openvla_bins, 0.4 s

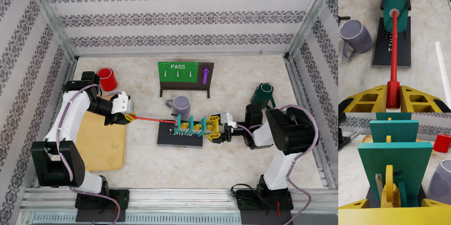R 157 66 970, -99 1 15, 6 -91 42, 52. L -138 15 883, 76 29 58, -3 91 -42, 12. Camera 963, -3 -51 -86

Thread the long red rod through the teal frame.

130 127 129 128 128 128 103 133 128 129 129 128 128 0
